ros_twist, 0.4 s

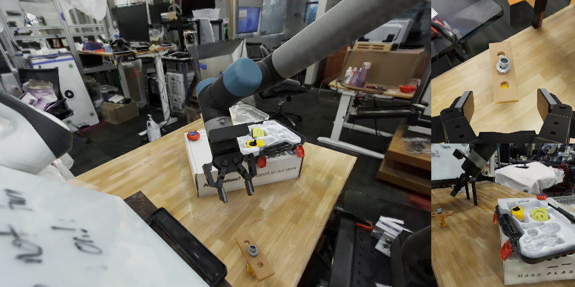R 439 101 185, -52 41 -75, 64 77 -1, 59. Camera 265 450 559, 48 -72 -50, -85 -53 -4

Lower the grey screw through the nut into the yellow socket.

finished: true
